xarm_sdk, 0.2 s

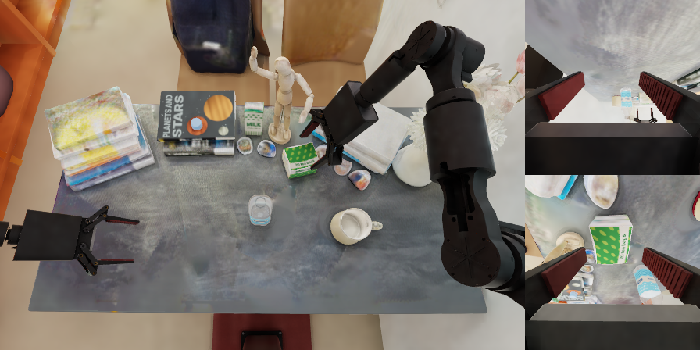R 599 -128 104, -9 35 -93, -97 -24 1, 85. L 373 309 76, 0 -74 -67, 100 0 0, 85. Camera 303 1 764, 33 -1 -94, -1 -100 1
right.set_servo_cartesian([598.6, -127.9, 104.1, 179.5, 21.2, -76.4])
right.set_gripper_position(848)
left.set_servo_cartesian([373.1, 308.8, 76.1, -179.7, 48.1, 90.3])
left.set_gripper_position(844)

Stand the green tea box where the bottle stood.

right.set_servo_cartesian([598.0, -125.6, 105.1, 179.2, 20.8, -75.3])
left.set_servo_cartesian([373.1, 308.9, 76.0, -179.6, 48.1, 90.3])
left.set_gripper_position(850)
